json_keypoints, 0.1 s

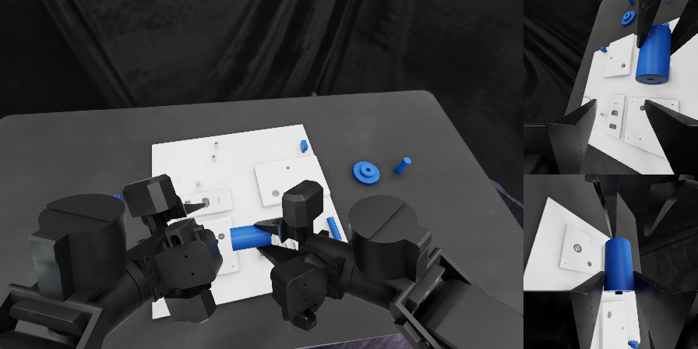R 300 -18 146, 57 67 -48, 65 0 76, 30. L 327 65 157, 60 -55 -59, -77 -18 -62, 56. Camera 171 22 537, 51 -12 -85, -18 -98 4
{"right": {"points": [232.0, -98.6, 202.9, 283.7, -17.7, 126.7, 316.1, -17.9, 164.9]}, "left": {"points": [255.4, 131.1, 226.9, 298.3, 58.6, 133.4, 356.2, 72.2, 179.9]}}

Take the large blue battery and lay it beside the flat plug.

{"right": {"points": [232.1, -98.6, 203.1, 285.4, -17.7, 128.8, 314.3, -17.9, 162.8]}, "left": {"points": [223.1, 122.5, 222.7, 266.5, 44.4, 134.2, 317.8, 46.8, 189.2]}}
